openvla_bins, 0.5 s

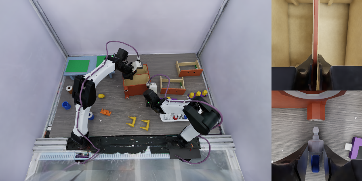R 101 71 1006, -9 -26 96, 99 -13 6, 24. L -25 -92 1001, 64 28 72, 16 87 -47, 7. Camera 929, -1 -51 -86

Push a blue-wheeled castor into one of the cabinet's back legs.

128 128 128 128 128 128 0 128 128 128 128 128 128 0
